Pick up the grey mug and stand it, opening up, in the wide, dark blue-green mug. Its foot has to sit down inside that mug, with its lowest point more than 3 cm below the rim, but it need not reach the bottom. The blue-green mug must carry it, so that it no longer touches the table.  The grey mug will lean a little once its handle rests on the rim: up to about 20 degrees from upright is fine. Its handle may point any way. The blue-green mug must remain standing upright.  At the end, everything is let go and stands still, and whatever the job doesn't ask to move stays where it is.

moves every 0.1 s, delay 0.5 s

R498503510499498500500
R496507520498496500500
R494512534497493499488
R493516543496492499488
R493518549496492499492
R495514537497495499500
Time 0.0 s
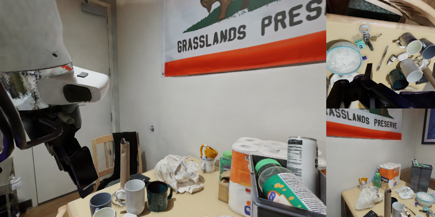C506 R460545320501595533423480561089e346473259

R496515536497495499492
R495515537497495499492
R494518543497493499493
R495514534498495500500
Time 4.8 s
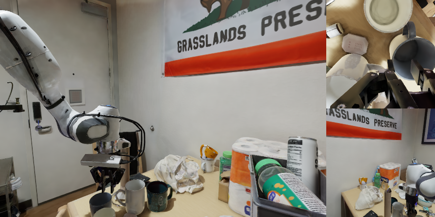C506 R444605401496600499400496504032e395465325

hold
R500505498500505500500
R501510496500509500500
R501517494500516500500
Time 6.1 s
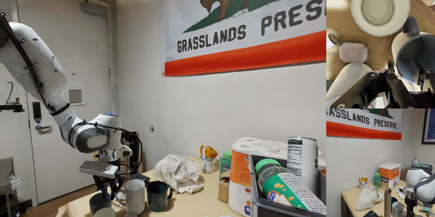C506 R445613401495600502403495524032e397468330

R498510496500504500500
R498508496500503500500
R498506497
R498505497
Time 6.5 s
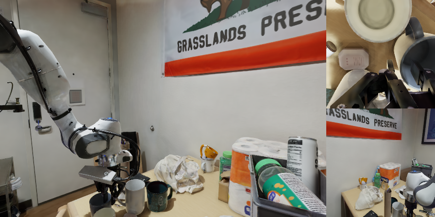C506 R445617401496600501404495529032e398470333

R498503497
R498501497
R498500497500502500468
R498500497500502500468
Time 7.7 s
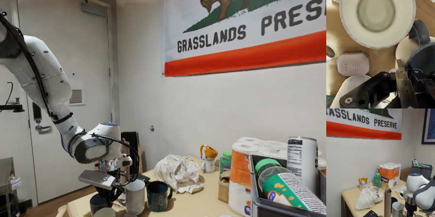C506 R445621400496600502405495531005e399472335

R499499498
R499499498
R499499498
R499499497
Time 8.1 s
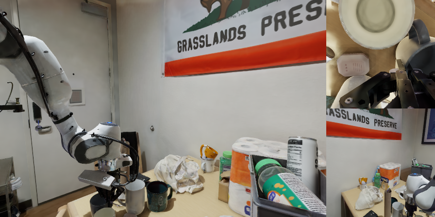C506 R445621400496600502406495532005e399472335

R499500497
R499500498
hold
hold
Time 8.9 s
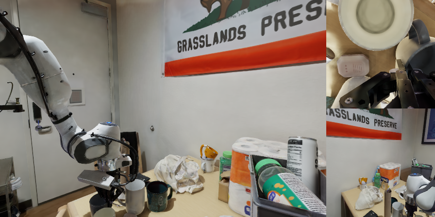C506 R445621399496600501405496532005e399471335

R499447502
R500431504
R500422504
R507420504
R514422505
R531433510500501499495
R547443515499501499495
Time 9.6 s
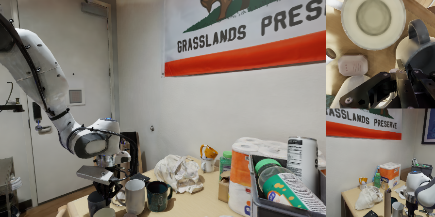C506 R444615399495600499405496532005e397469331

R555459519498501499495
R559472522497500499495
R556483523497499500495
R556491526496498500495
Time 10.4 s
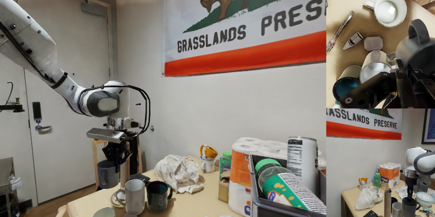C506 R456581400496600497406497535005e393462317

R555497529498496500495
R556499531498496500495
R556501532498496501495
R553502532498497501495
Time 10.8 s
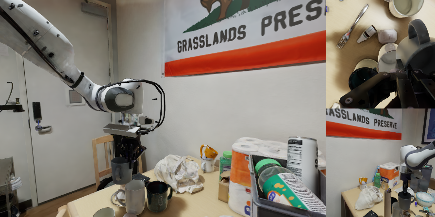C506 R469580404496600493407499536005e398467325

R553508535498497501495
R550512537498496501495
R546514537498496502495
R536520534500496502495
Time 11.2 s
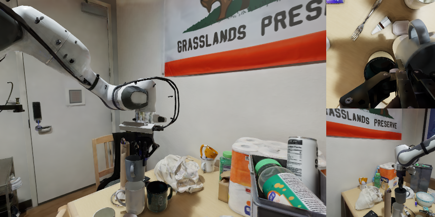C506 R482579408497599489406501535005e405473333

R526523530501496502495
R517524526502496502495
R511520523503496503495
R507516520504496503495
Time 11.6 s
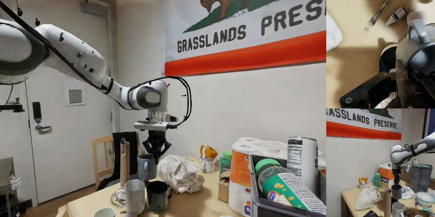C506 R495580413497599485407503536005e413483342

R505512517504496503495
R503511516504496503495
R502511515504496502495
R502510515505496502495
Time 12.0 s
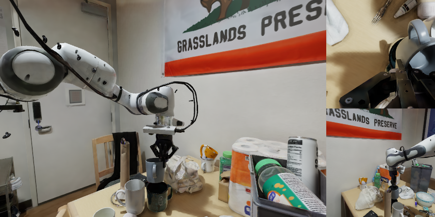C506 R502587417498598482407505535005e418493348

R502510515505496502495
R503510516505496502495
R503508516505496502495
R504507516505497502495
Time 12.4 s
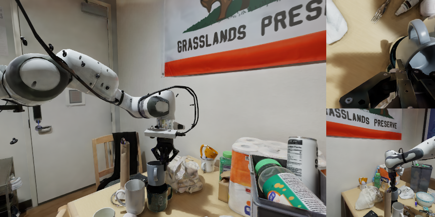C506 R502590418498598481407505535005e420496349

R504505516506497501495
R504504516506497501495
R505503516506497501495
R504504516506497501495
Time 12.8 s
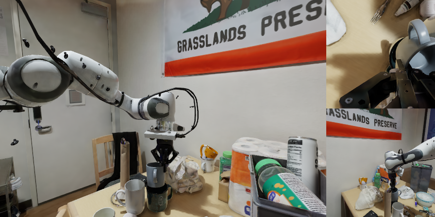C506 R502592417497598480406504535005e420496350

R504503514505497501495
R504503510503497501495
R503502506
R502501503
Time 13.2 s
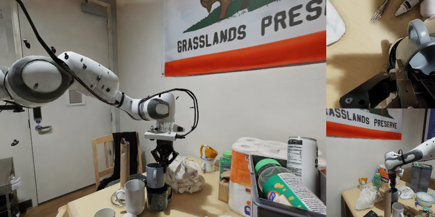C506 R502592418497598481406504535005e420497350

hold
hold
R498499499
R498499498
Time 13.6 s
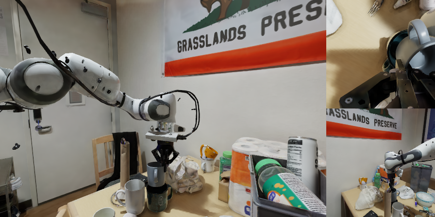C506 R502593421496599485406501533005e421498350

R498499498
R498499498
R498499498
R498499498
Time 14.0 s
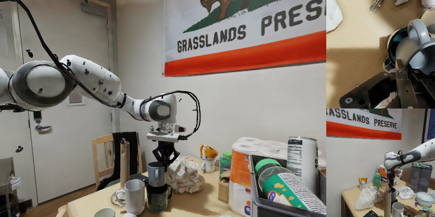C506 R503594422497599486405501532005e421499350

R498499498
R498499498
R498499498
R498499498
R499499498
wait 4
R500502498
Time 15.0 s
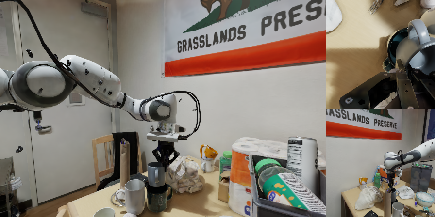C506 R503594422496599485405501532005e421499350

R500504497
R501506497
R501509497
R501511498
R501511499
R502513500
R503514501
R503514502
R504515503
R504516503
R505515504502500497495
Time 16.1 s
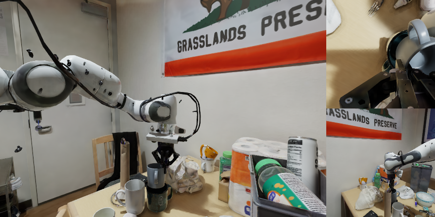C506 R502595421495599484405500532005e421499350

R505516504502500497495
R504516504502500497495
R504515504
R504515505
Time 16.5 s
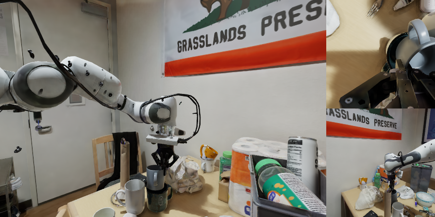C506 R502597420494598484405500532005e421500351

R504516505
R503515505
R503516505
R503516504
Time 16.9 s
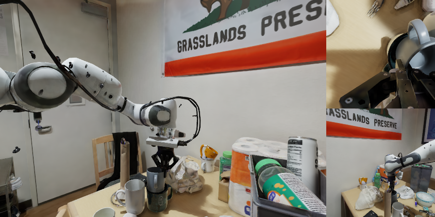C506 R502599419495599484405500532005e422500351

R503515504
R503516504
R503517504
R503516504
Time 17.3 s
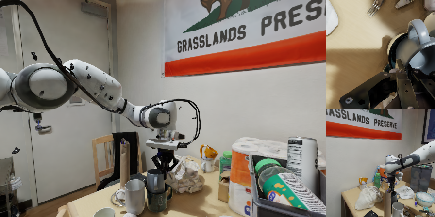C506 R502602420495599484405501532005e422501351

R502517504
R502517504
R502516504
R502513504
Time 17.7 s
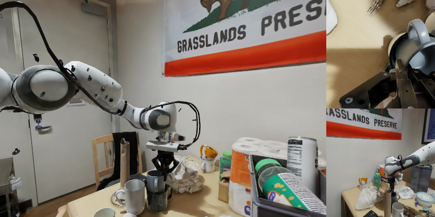C506 R502604420496599484405501532005e422501351

R503512504
R503512503
R503512503
R503512503
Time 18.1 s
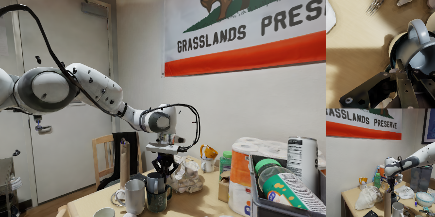C506 R502606420496599484405501532005e422502352

R503512503
R503511503
R502511501
R500500500500500500495
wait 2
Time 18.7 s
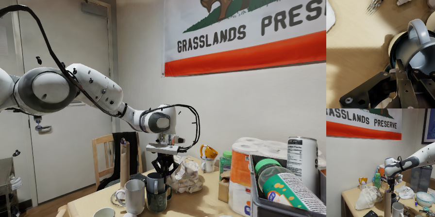C506 R502606420496599484405501532005e422502352

hold
R500500500500500500527
R500500500500500500527
R500500500500500500525
R500500500500500500515
R500500500500500500505
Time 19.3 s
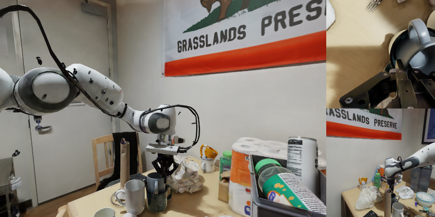C506 R503607421497599485405502532005e422503352

hold
hold
hold
hold
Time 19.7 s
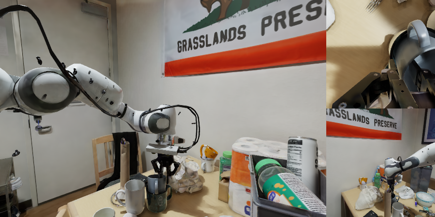C506 R503607421497599485405502532030e422503352

hold
hold
hold
R500493501
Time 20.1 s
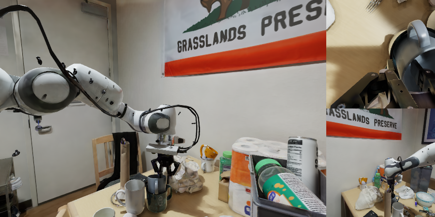C506 R503607421497599485405502532031e422502352

R501487502
R501474503
R501461504
R500451502
R498446500
R498445498
R498447496
R499458494497500501540
R500469493497500500540
R500482493497500500540
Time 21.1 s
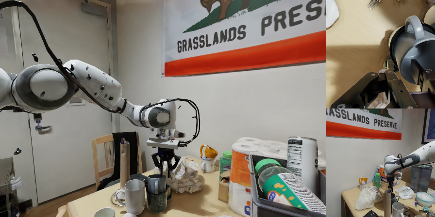C506 R503599423498599487405502532031e422500351

R500490493497500500540
R500493493496500500535
R500493493496500500525
R500493493496500500516
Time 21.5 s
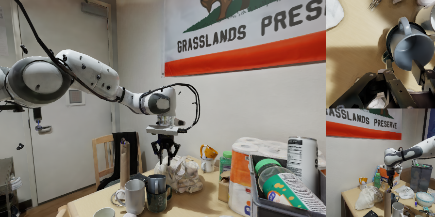C506 R503585424497599488405501532040e421497349

R500493493497500500507
R501494495
R501496497
R500497498
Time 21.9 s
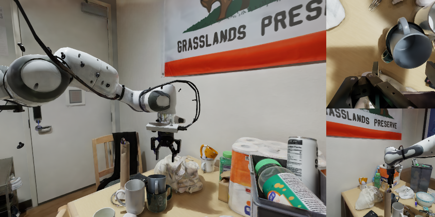C506 R503584424497599488405501532077e420496349

hold
hold
hold
hold
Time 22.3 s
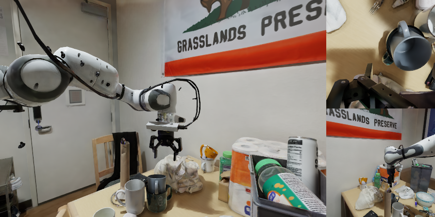C506 R503582422497599486405501532088e420496349

hold
hold
hold
hold
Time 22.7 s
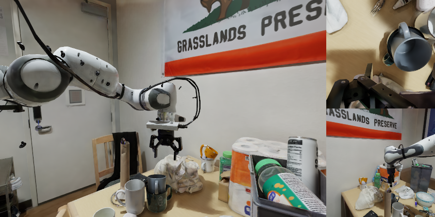C506 R503582422497599485405502531088e420496349

hold
hold
hold
hold
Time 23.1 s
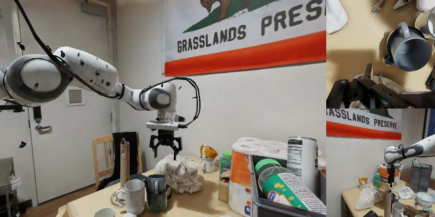C506 R503582422497599485405502532088e420496349

hold
hold
hold
hold
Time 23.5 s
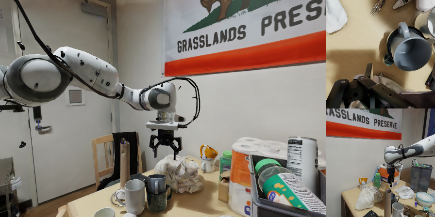C506 R503582422497599485405502532088e420496349

done
